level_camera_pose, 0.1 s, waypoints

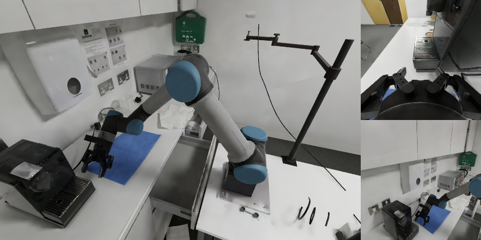R -396 635 482, -25 59 -77, -95 0 31, 85. Camera 707, 0 58 82, 100 0 0
R401659371475559423405500531085

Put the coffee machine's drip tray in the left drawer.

R401659370475559423405499531085
